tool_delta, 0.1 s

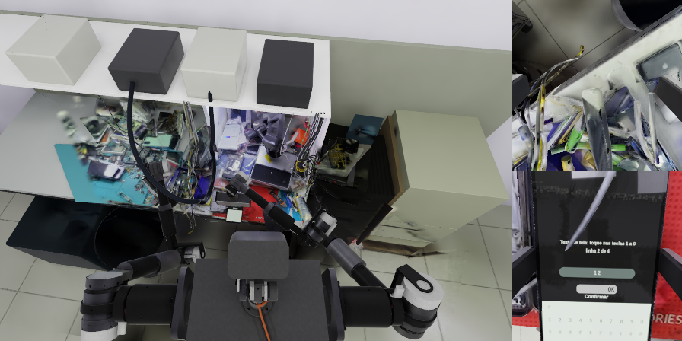R -96 1217 575, -1 97 25, 100 3 -7, 75. L -411 1168 553, 0 100 -2, -74 1 67, 82. Camera 1244, 0 84 53, 100 0 0

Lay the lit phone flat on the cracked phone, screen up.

R498493500501501500489 L500498502500500500500
